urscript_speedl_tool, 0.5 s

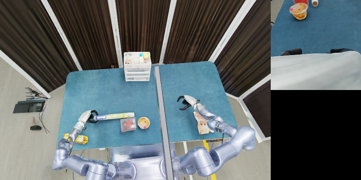R 315 1142 446, -77 63 -14, -8 12 99, 59, tips -4 87 124, -14 135 140, -22 84 85, -38 77 76, -54 79 68. L -308 1212 371, 81 58 6, -11 5 99, 36, tips -6 90 117, 8 121 141, 19 82 84, 32 76 70, 49 80 63. Camera 1256, -1 89 45, 100 1 0

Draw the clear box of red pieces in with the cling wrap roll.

speedl(in_tool([0.000, 0.000, 0.000, 0.00, 0.00, 0.00]), a=5) # right
rq_move(97) # right
set_thumb([0.000, 0.000, 0.000]) # right
set_index([0.000, 0.000, 0.000]) # right
set_middle([0.000, 0.000, 0.000]) # right
set_ring([0.000, 0.000, 0.000]) # right
set_little([0.000, 0.000, 0.000]) # right
speedl(in_tool([0.016, 0.012, 0.028, 0.04, 0.01, -0.08]), a=5) # left
rq_move(255) # left
set_thumb([0.000, 0.000, 0.000]) # left
set_index([0.000, 0.000, 0.000]) # left
set_middle([0.000, 0.000, 0.000]) # left
set_ring([0.000, 0.000, 0.000]) # left
set_little([0.000, 0.000, 0.000]) # left
